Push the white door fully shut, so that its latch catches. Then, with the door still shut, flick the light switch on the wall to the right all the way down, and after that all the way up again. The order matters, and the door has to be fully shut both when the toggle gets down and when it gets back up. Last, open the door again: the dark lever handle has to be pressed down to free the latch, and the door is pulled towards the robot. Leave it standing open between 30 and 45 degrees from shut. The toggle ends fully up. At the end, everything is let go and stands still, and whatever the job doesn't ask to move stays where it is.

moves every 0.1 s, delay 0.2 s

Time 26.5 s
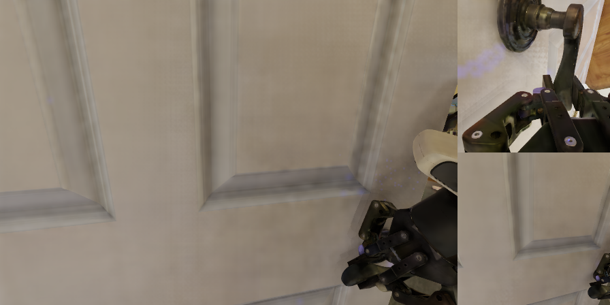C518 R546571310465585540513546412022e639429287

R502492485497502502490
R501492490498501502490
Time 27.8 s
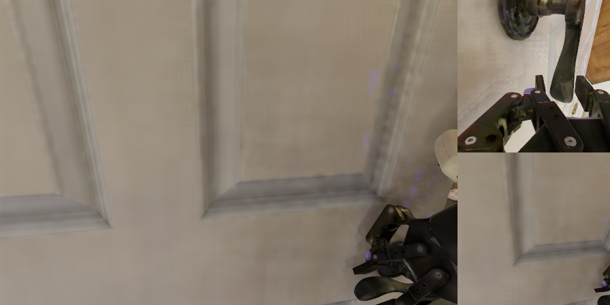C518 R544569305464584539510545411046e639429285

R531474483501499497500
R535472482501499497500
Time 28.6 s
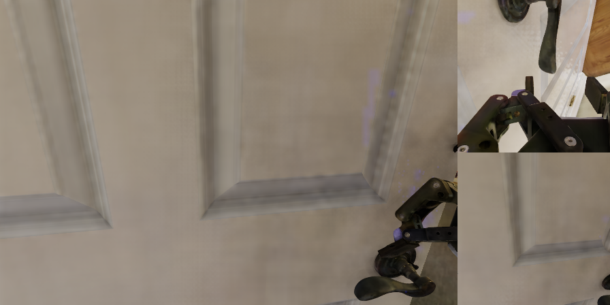C518 R547557297463584539509545411058e653425282

R523504501501499496500
R523504501501499496500
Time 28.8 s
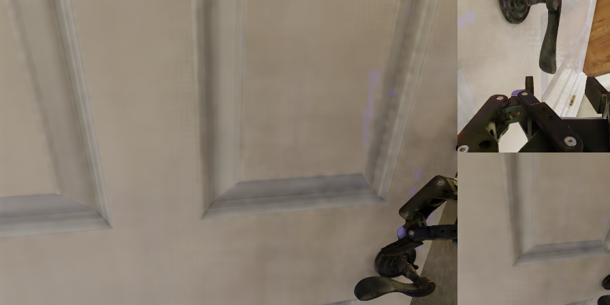C518 R547557297463584539509545411058e654425282

R520502501500499497500
R515501501
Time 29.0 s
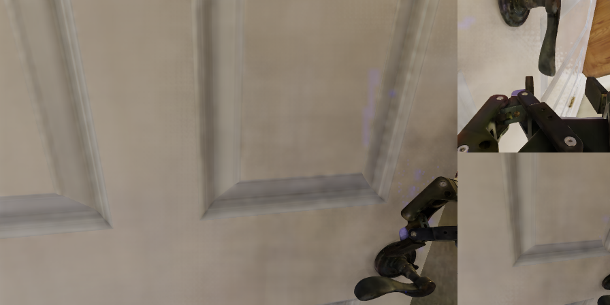C518 R550558297465585539510546412058e655425282

R509500502
R503500502
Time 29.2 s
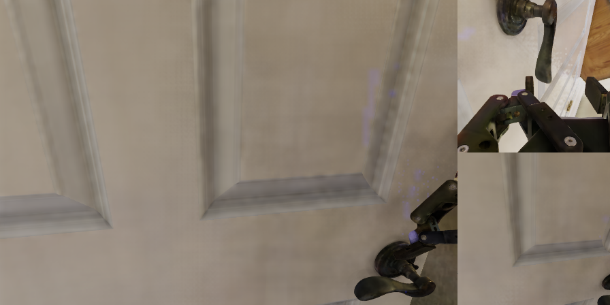C518 R552558297465585539511545412058e657425282

hold
R497501500
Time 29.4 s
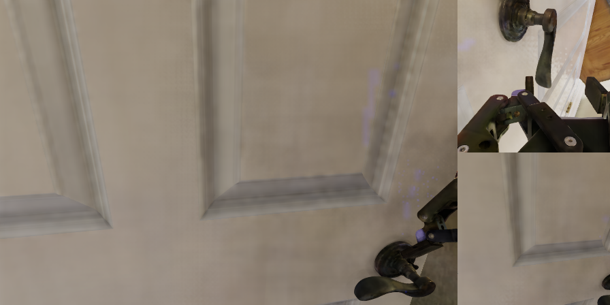C518 R553558298465585540511546412058e658425282

R497501499
R497502498
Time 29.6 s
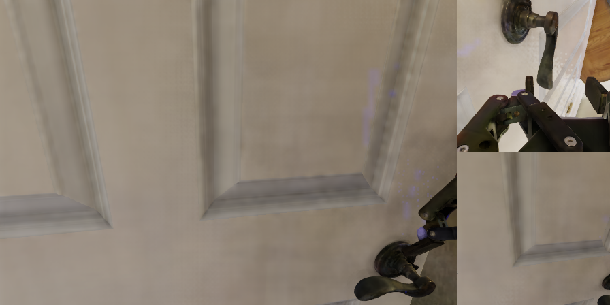C518 R553558298465585540511546412058e659425282

R497501498
R497501498
R497501499
R497501499
R497501499
R497502500
R497502500
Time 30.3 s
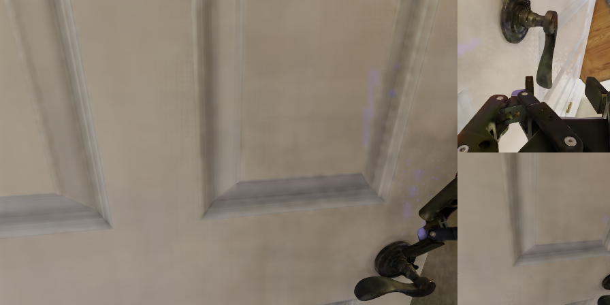C518 R553558298465585539511545412058e659425282

R498501500
R498501500
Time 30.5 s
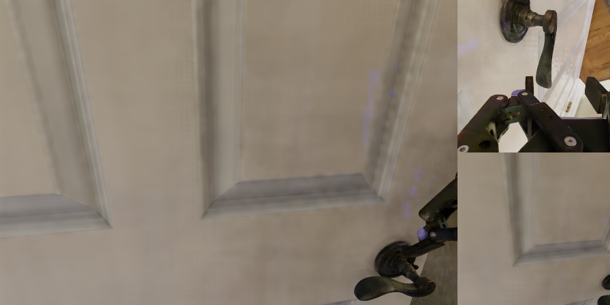C518 R553558297465585539511545412058e658425282

hold
hold
